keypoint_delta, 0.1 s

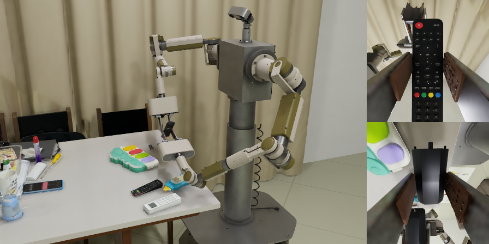R -88 700 1801, 14 93 -33, 94 -2 34, 37. L -75 668 1675, -33 -31 89, -94 1 -34, 40. Camera 871, 0 34 94, 100 0 0

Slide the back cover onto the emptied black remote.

R497464477514485473505485470 L502503500536500513461500486
